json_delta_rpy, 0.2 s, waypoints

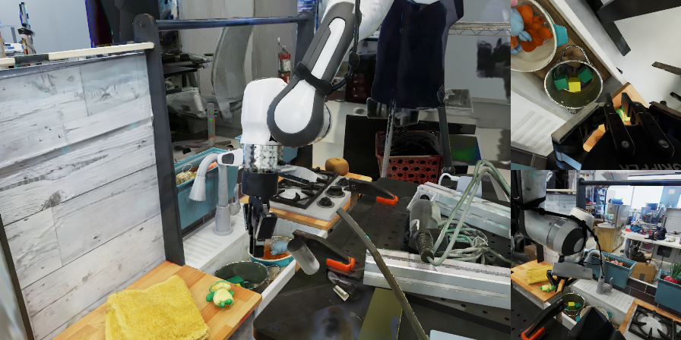R 492 54 174, -12 26 -96, -77 59 26, 23. Camera 80 676 646, 52 -77 -37, -83 -56 0

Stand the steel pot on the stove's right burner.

{"arm": {"position": {"x": 11.9, "y": 5.8, "z": -48.1}, "rotation": {"roll": 0.3, "pitch": -2.2, "yaw": 1.5}}}
